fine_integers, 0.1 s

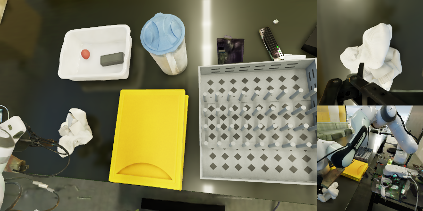R 486 460 170, 3 -6 -100, 0 100 -6, 88. Camera 453 -195 906, 25 24 -94, 6 -97 -24
48599,45950,17018,13,31072,-1002,8760

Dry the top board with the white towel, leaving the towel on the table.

47928,49097,15066,-14,31382,-22,8745
